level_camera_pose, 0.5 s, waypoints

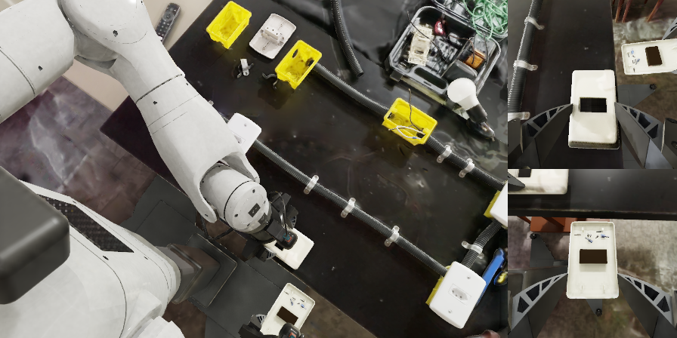R 49 819 -156, 20 94 29, 82 0 -57, 73. L 60 791 41, 39 89 -23, -58 5 -81, 72. Camera 826, 0 97 24, 100 0 0
R512705211520594529582500443073 L515698260539589477442505419072

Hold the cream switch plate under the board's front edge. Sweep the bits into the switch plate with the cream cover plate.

R519697219520593529581501442056 L504699273537590477442503419056
